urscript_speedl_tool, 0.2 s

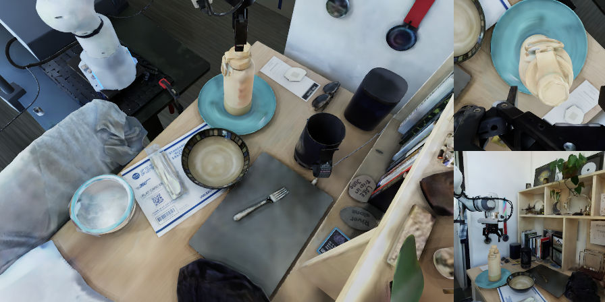R 26 532 595, -1 100 2, -3 -2 100, 88. Camera 826, 0 89 45, 100 1 0

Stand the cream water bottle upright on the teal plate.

speedl(in_tool([0.088, 0.025, -0.059, 0.00, 0.00, 0.00]), a=5)
rq_move(0)
